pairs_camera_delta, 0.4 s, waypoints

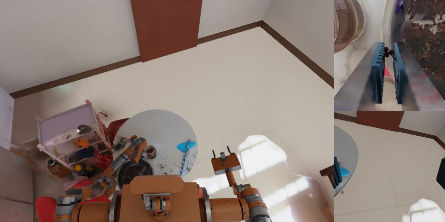R 357 261 1270, -4 -59 81, 94 -30 -17, 88. L -187 338 1404, 5 59 81, -39 76 -53, 8. Camera 1470, -2 -55 -83

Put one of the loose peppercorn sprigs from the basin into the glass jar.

L: position x=+58 y=-78 z=-13 rotation rx=+2.8 ry=-1.0 rz=+0.5 grip=-6
